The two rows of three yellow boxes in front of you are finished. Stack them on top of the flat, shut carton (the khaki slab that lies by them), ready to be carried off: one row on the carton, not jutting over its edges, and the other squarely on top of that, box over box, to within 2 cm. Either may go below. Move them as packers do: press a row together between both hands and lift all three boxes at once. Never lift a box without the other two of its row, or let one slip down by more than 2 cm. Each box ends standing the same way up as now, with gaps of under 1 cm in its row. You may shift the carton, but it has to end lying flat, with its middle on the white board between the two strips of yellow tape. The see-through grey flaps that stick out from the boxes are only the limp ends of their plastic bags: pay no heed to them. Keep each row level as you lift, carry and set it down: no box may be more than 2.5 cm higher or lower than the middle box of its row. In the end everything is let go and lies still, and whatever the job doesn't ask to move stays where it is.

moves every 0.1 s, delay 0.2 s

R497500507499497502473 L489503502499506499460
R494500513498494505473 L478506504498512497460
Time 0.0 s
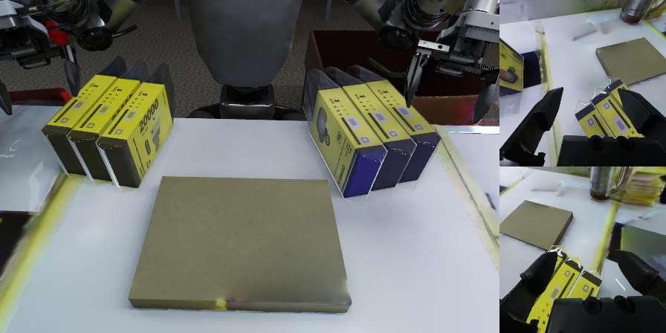C546 R432565344532560426407505464082e428562406 L569566341469560427407496536082e575560405

R489497522495490509485 L460510508497521495460
R486495527493487511500 L450512510495526494460
R483494534491485514500e508495540 L439514512494532493465
R482493536490482515500e508488543 L432515513494535492483
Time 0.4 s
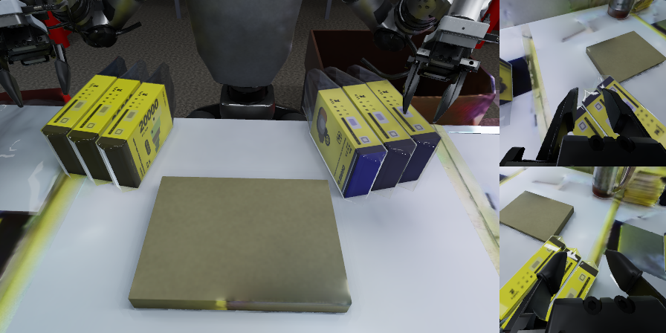C546 R429566350533561428409499458055e430562412 L561568343460560431414500550027e573562407

R482491537489481516500 L429517514493537492500
R481490536488481516500 L429519515494537492500
R481491538488481516500 L430519515493537492500
R481492539489481516500 L429519516493538492500
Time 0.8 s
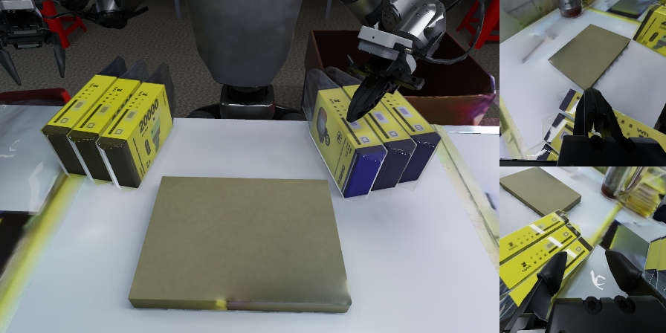C546 R423566364536562430421481442055e433558427 L537574348439560448442511581000e571564407

R483500536488481516500 L430521517494538492500e500497456
R485508532488481516500 L431522519495537492500e492498446
R494523517489481515500 L432525521496536491500
R501533503490481515500 L433526522497536491500
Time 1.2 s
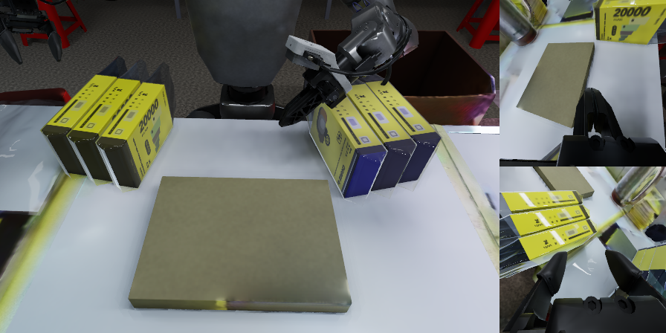C546 R416567378540562433441461429055e434550435 L513579351426562473485524596000e570564395

R507539493491482516500 L435527521497536490500
R509543492494483516500 L438528520496535489500
R509539492496486514500e497514485 L446525517496530490500
R508535494498488512500e496509487 L453522514496525491500
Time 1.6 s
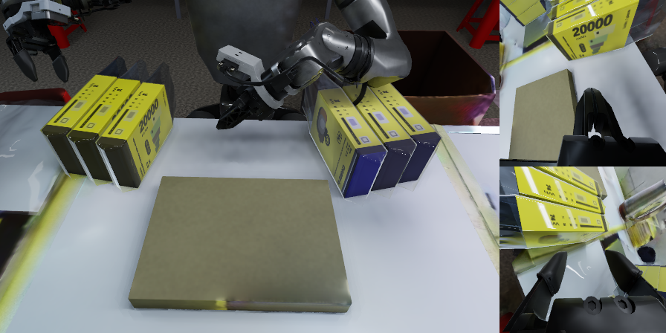C546 R417578377544561434467443425055e433553432 L487585357427568502530530591000e558565375

R506529496499493507500 L461518509497514495500
R506524494499497503500 L465514506498506497500
R504518497 L475509502
R502512499e498498499 L481504499
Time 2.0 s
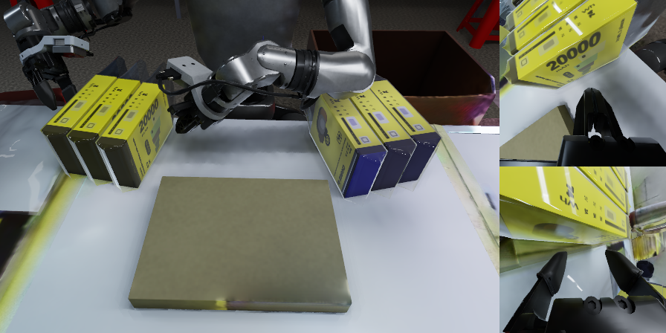C546 R420590374545563437483437424055e433558427 L470593363435574519555528578000e542564366

R500505500e496494502 L490501498
R500503502 L494497498
L497495497497500501500
L496495498497500502500
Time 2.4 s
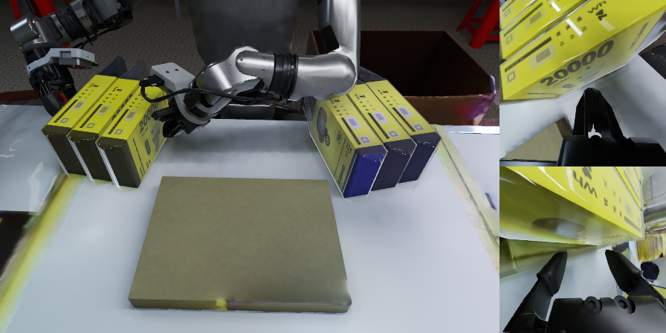C546 R421594373545564438484438424055e433559425 L465595364437575520556527578000e536565366

L496495498497501502500
L496495498
L497495499
L499497499
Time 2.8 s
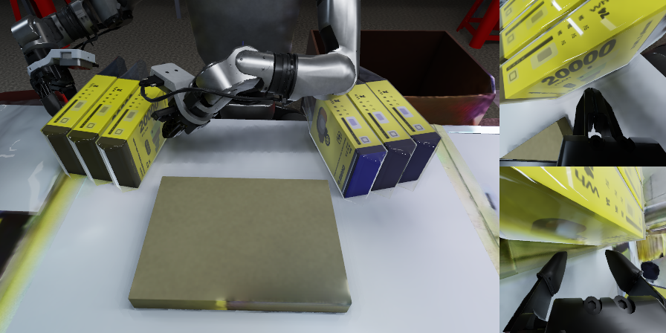C546 R421594373545564438484437424055e433559425 L465595364436575518555528578000e536565366

L499498500
hold
hold
hold
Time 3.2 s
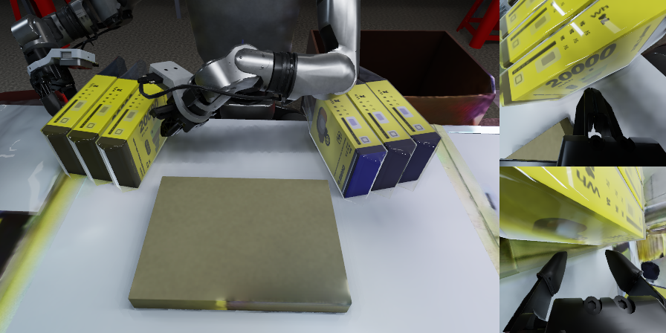C546 R421594373545565438484438423055e433559426 L464594364436574518556530577000e535565366

R507497493 L492498499500499500500
R515495487500499500500 L484496499
R520496488500497500500 L479494502500500502500
R519498493499496500500 L482494504500500503500
R518499497498496500500e503499506 L483492506500501504500
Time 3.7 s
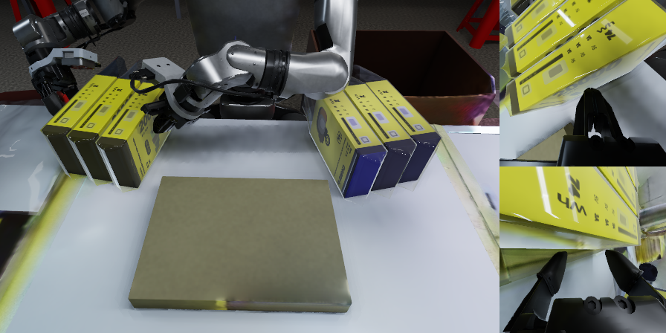C546 R424593371545564438484437424055e434560427 L461593364435574518556530577000e532564365

R516499497498495500500e502498505 L484489507499503506500
R518498496496493499500 L482486509499504508500
R519497495495492498500 L481484510498504510500
R520497495495492498500 L480483511498505510500
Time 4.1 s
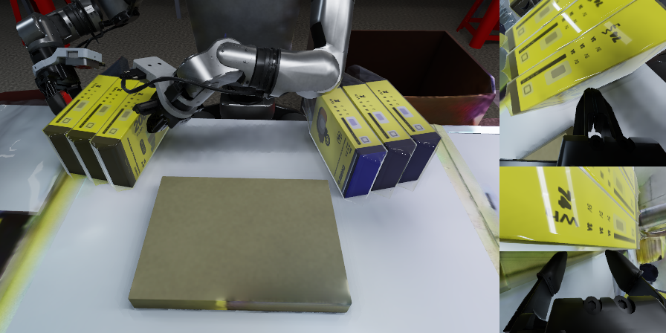C546 R425593370544565438484438423055e435559429 L459593364437575518556528578000e529563365

R521496495494492498500 L479481512498505511500
R522496495494491498500 L478480513498505512500
R523495495493490498500 L476478514498505513500
R524495494493490498500 L475477515497506514500
